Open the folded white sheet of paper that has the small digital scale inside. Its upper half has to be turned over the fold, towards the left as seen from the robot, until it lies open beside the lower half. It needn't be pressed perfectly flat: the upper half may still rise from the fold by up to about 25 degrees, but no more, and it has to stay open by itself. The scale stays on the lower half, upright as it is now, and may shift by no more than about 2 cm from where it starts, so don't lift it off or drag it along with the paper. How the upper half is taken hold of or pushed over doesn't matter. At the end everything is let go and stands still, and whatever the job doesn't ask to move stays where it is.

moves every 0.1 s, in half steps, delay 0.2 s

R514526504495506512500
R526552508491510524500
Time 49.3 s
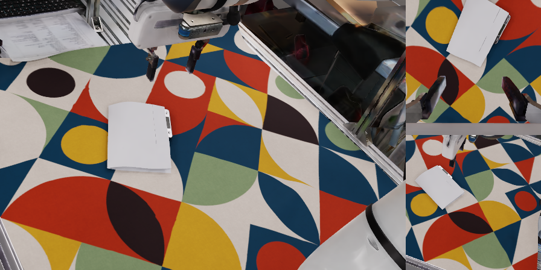C544 R515635422499600499584501554081e577533327

R525546511493506520500
R519542510494506517500
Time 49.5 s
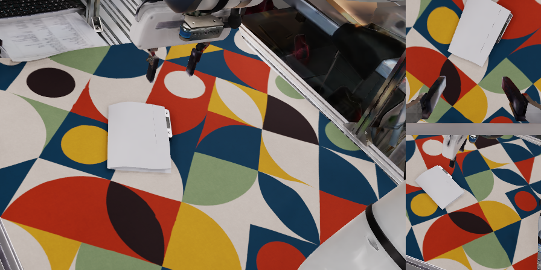C544 R517640422491600496586510550081e577533328

R509542504491510524500
R518542508493508520500
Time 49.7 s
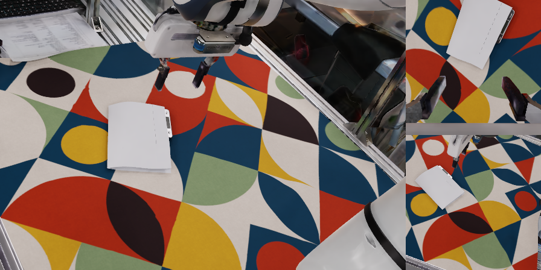C544 R519643423487599494586514549081e577533329

R523550512495508519500
R507546505491510524500
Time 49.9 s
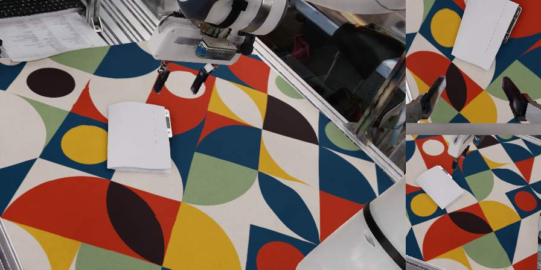C544 R521648424479597491586523545081e577533331

R514542504493508520500
R520548511495508519500
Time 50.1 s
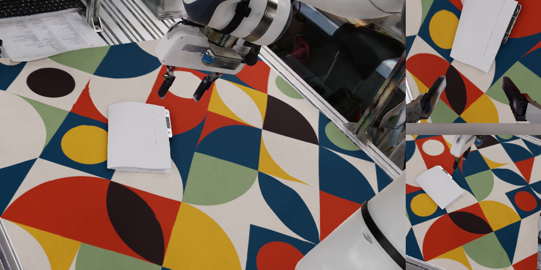C544 R522652424472596490586529541081e576534334

R504546507492510523500
R509544504493506520500
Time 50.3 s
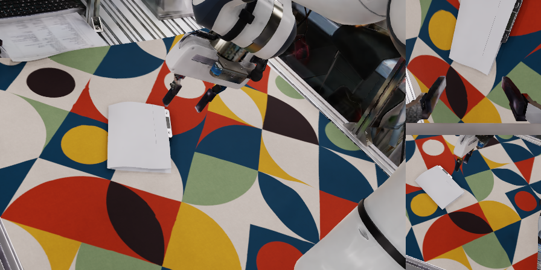C544 R525657425465593488585537538081e576535337

R514550508494506517500
R499544507492510526500
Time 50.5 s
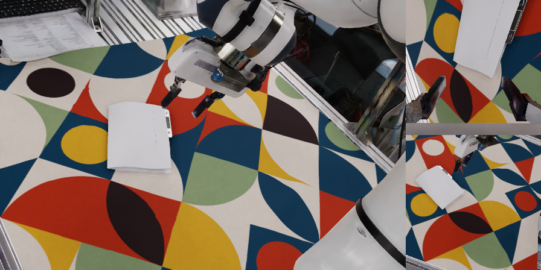C544 R526663425458590486583544534081e575536340

R505542504493508520500
R511548507494506517500
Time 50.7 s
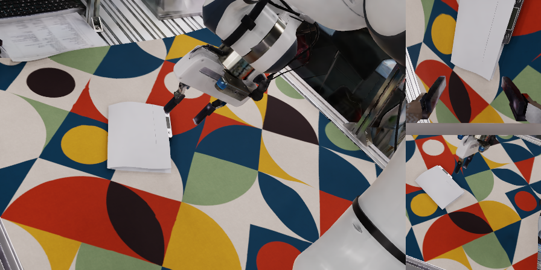C544 R526666426452586486581550530081e573538345

R493532504494508517500
R495542503493508520500
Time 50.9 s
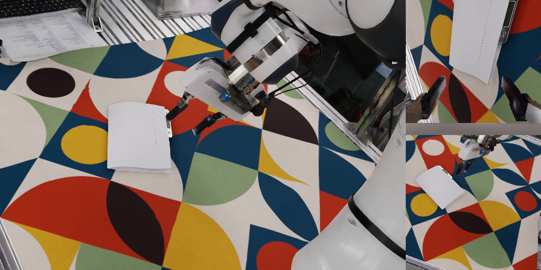C544 R528672426445582485578557526081e572540350

R506532506497504511500
R497514506498502508500
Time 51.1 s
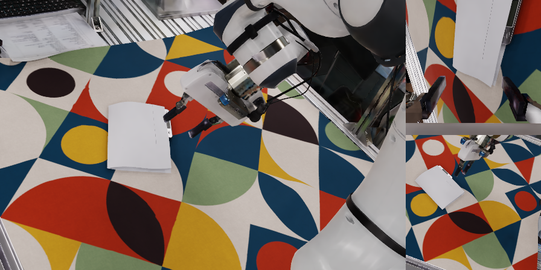C544 R527676426440578484575562522081e572542353

R491512500498504508500
R495524499496506509500
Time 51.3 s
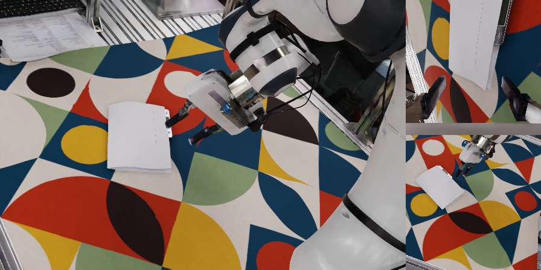C544 R528679427436576484573566520081e571544357

R499522503498504508500
R496512505498502508500
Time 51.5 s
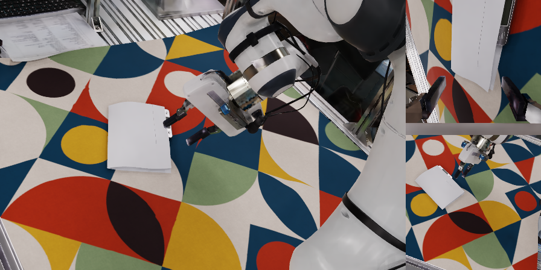C544 R527681426434574484572567518081e571545358

R497510502498502508500
R499516503498502508500
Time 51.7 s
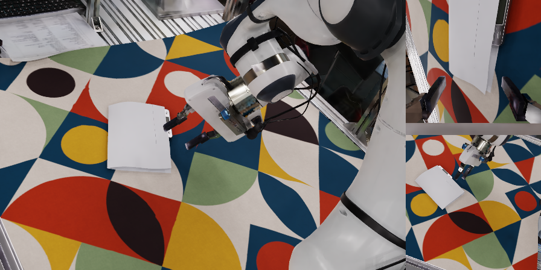C544 R527683427432572484570569517081e571546361

R499514503499502505500
R497508502
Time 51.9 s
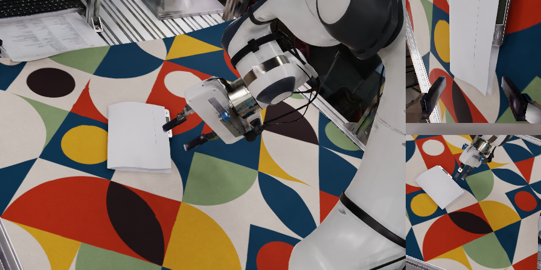C544 R527684426430570484568571515081e571547362

hold
hold
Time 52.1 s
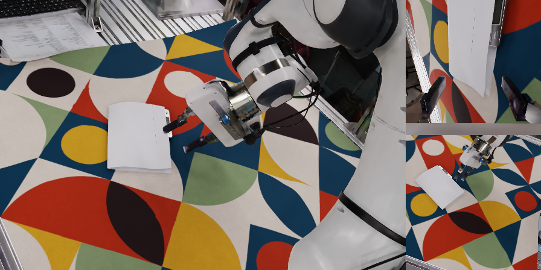C544 R527686427429569484567573515081e571548364

hold
hold
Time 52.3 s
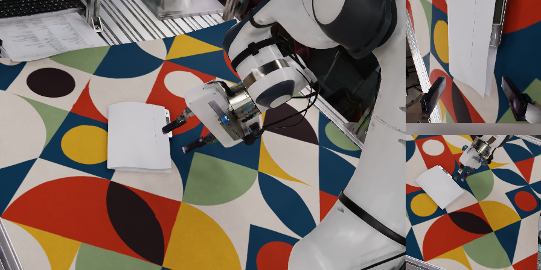C544 R527686427429569484567573515081e571549364

R499506503
R501512502
R500514500
R498514501
R498512504
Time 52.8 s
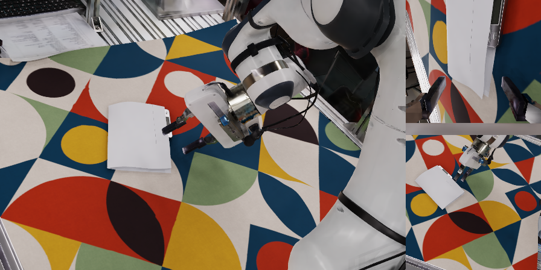C544 R527688427429569484567573515081e570549365

R499512503
R501514502
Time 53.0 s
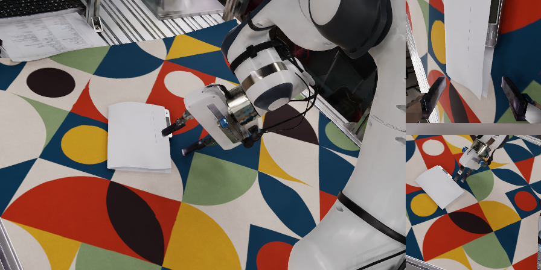C544 R527688427429569484567573515081e570550365

R498514501
R500500500
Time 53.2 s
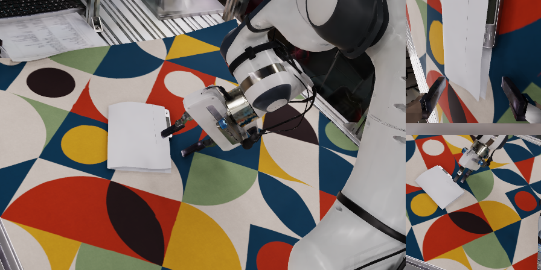C544 R527690427429569484567573515081e570551366

R500500500
hold
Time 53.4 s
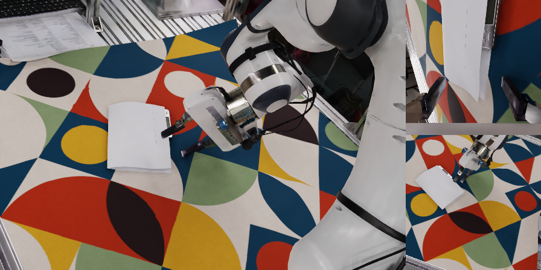C544 R527690427429568484567573515081e570551367

hold
R473494501
R446488503
R431490500
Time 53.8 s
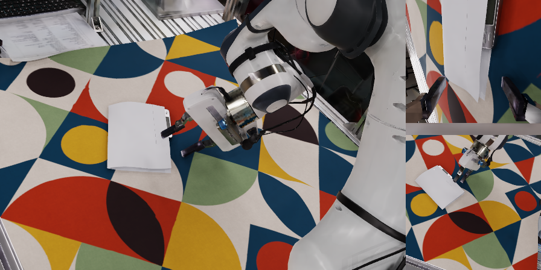C544 R526690427429568484567573515081e570551366

R440498495
R452490493501502495500
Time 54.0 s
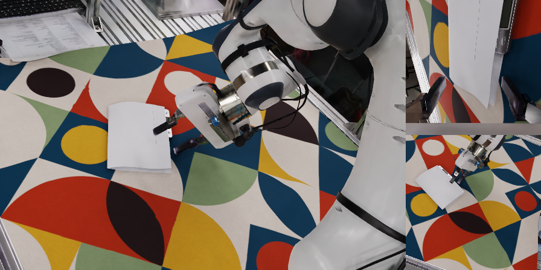C544 R520688427429568484567573515081e568551366

R454476496503502489500
R449444495503502485500
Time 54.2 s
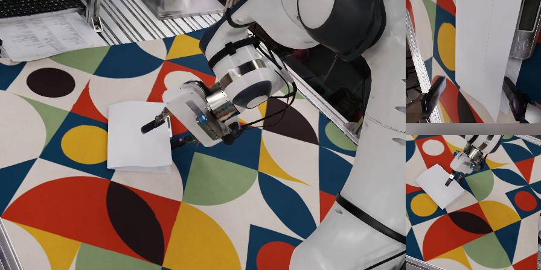C544 R513688426430569484568572515081e566550364

R453424490503500485500
R446420490503500485500
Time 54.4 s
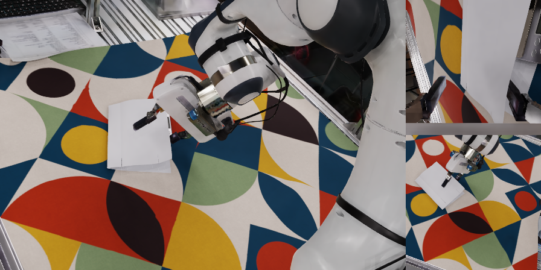C544 R509685426432572486570569515081e565548361

R434428489503500485500
R426456487501500486500
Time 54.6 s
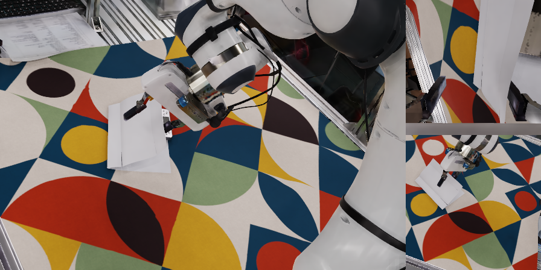C544 R504676426436576487574565516081e564544355

R431474491500500488500
R439484493501500490500
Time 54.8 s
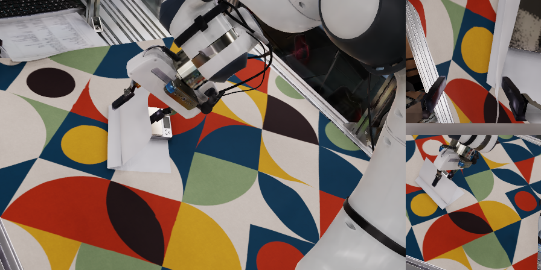C544 R496669424440579487577561517081e564542350

R463490500501500493500
R456500495501502493500
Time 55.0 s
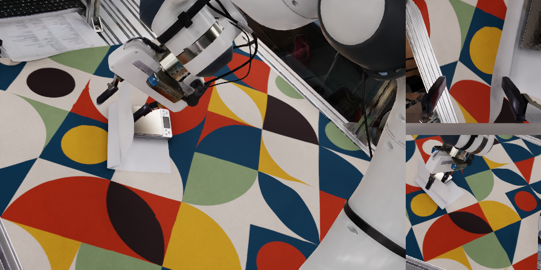C544 R489667423443581487579558518081e562542348

R449510495501500493500
R424510492503500489500
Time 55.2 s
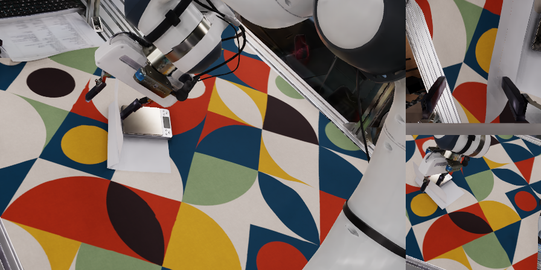C544 R485666423445583488581556518081e561542348

R449506495502500492500
R462516498501502493500
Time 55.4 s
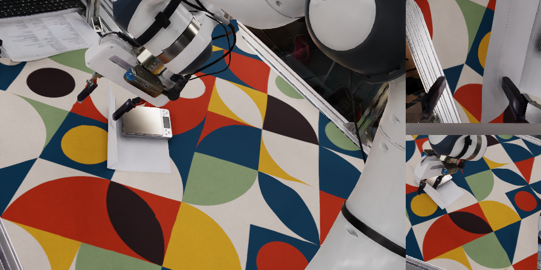C544 R479667422447584488582554518081e558543349

R461528499501502493500
R434538494501500490500
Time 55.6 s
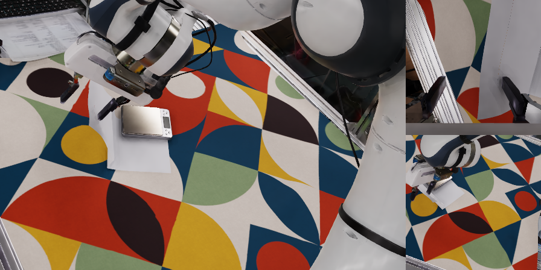C544 R473667421450586489584551518081e555545349

R425526490503500489500
R434510496503500489500
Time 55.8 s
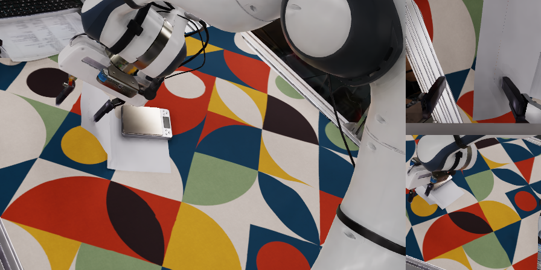C544 R469671421452587489585549518081e552547351

R443500500503500489500
R467504498501500493500
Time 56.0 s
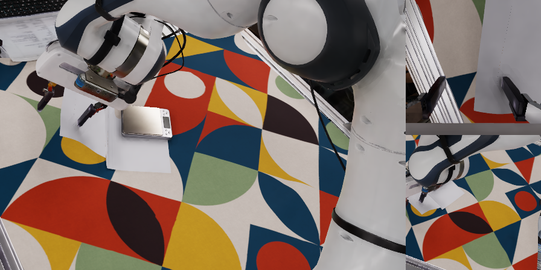C544 R461673419455589490587546519081e547550352

R473466497500500491500
R470420501502500487500
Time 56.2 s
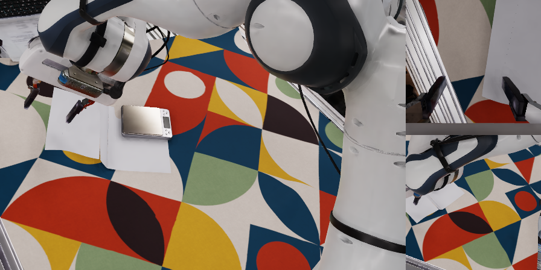C544 R455673419458590491588543520081e544551351

R472430495501500490500
R490480494
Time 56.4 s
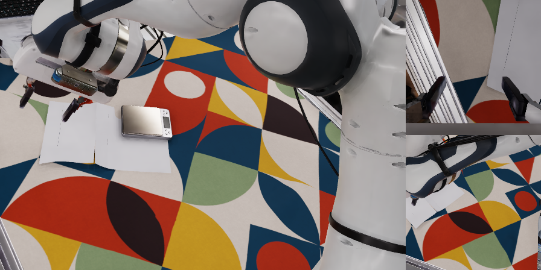C544 R453669419461591492589540520081e544551350

R512524505
R503508505
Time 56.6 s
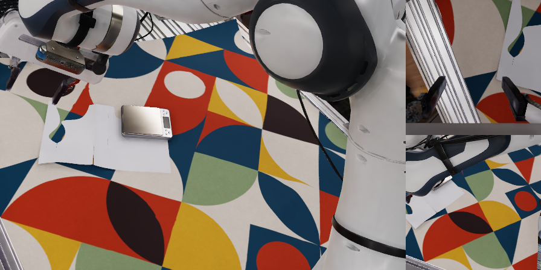C544 R450661418463593492590538520081e544549347

R494492497
R499498498
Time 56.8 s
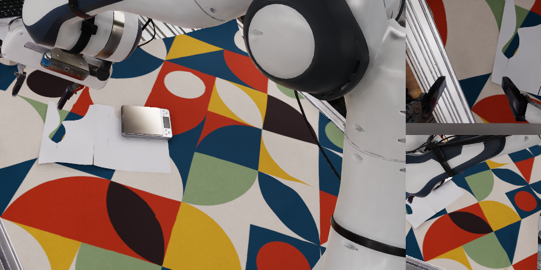C544 R451664419464593492591537520081e544550348

hold
hold
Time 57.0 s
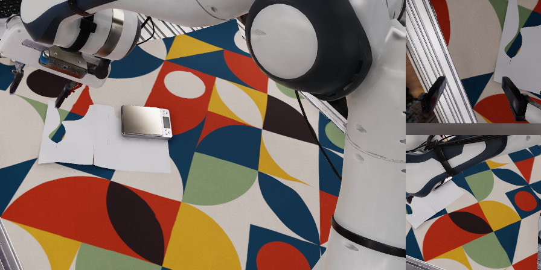C544 R450663419463593492590538520081e544550348

hold
hold
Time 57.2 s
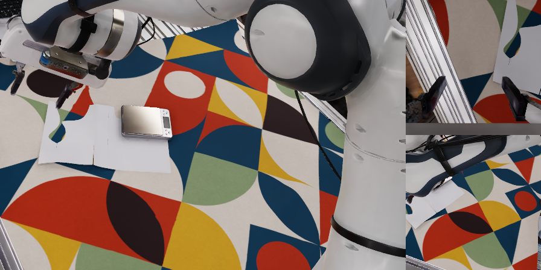C544 R451664419463593492591537520081e544550348

hold
hold
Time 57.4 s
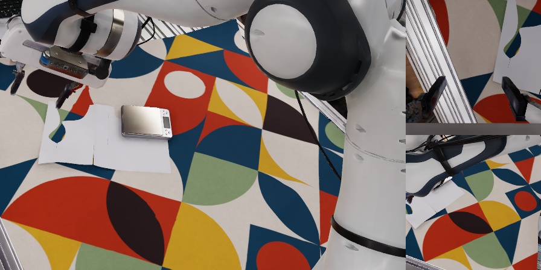C544 R451663419463593492591537520081e544550348

hold
hold
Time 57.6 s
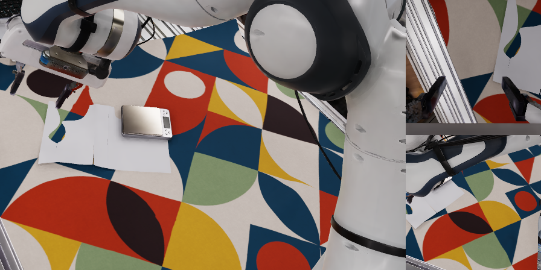C544 R451663419463593492591537520081e544550348

hold
hold
